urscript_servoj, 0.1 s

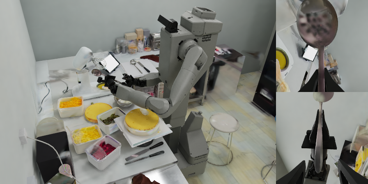R joints 33 -1 -1 118 -83 -11 31, 420 -184 243, 89 21 40, 42 -3 -91, 48. L joints 50 28 -75 -91 117 20 17, 547 -206 306, 9 -100 3, -41 -1 91, 9. Camera 900 1491 1321, -29 -77 -56, -94 35 0
servoj([0.5789, -0.0239, -0.0169, 2.0592, -1.4571, -0.1850, 0.5368]) # right
rq_move(120) # right
servoj([0.8785, 0.4896, -1.3050, -1.5843, 2.0468, 0.3557, 0.2905]) # left
rq_move(229) # left

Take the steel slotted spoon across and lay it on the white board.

servoj([0.5614, -0.0447, 0.0125, 2.0481, -1.4716, -0.1542, 0.5352]) # right
rq_move(116) # right
servoj([0.8853, 0.4893, -1.3014, -1.5848, 2.0554, 0.3664, 0.2878]) # left
rq_move(255) # left
